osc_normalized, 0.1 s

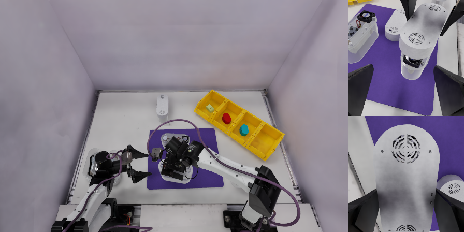R 189 18 129, 5 42 -91, 99 -13 -1, 70. L 198 150 146, 28 -96 -7, -96 -28 8, 87. Camera -83 6 989, 55 3 -84, 4 -100 -1

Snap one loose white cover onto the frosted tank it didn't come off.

[0.000, 0.001, 0.004, 0.000, 0.000, 0.000, 0.37, 0.000, 0.000, 0.000, 0.000, 0.000, 0.000, -0.84]
